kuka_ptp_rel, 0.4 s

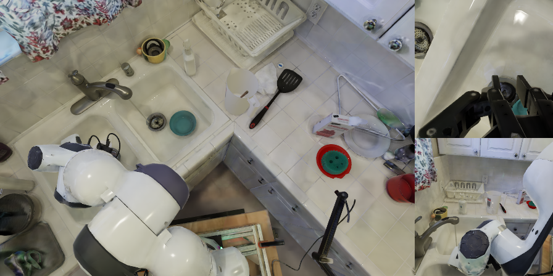R joints 15 27 29 -119 -41 133 14, 443 352 37, 14 -21 -97, -87 45 -22, 26. Camera 198 -41 1003, 28 -5 -96, -15 -99 0

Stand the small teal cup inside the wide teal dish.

PTP_REL {A1 9.76, A2 14.85, A3 -1.13, A4 16.40, A5 -1.11, A6 -4.12, A7 -0.07}
GRIP(25.6)
